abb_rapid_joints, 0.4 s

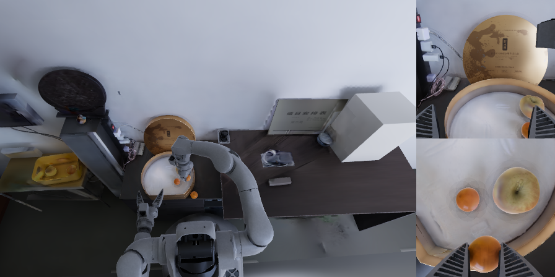R joints 57 8 -125 -66 126 -65 -3, 457 67 115, 1 0 -100, 86 -50 0, 38. L joints 128 -4 -8 -163 -5 16 -6, 340 261 220, 93 0 -36, 0 -100 -2, 119. Camera -110 -36 1457, 53 -3 -84, -6 -100 0
T_ROB_R: MoveAbsJ [56.8,7.9,-125.3,-65.7,126.2,-65.0,-2.7], vmax, fine, tool0;
T_ROB_R: g_MoveTo 37.9;
T_ROB_L: MoveAbsJ [127.7,-3.6,-8.5,-163.3,-4.6,16.2,-6.1], vmax, fine, tool0;
T_ROB_L: g_MoveTo 119.0;

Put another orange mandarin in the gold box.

T_ROB_R: MoveAbsJ [51.3,12.1,-126.9,-60.2,124.6,-63.5,-2.4], vmax, fine, tool0;
T_ROB_R: g_MoveTo 34.5;
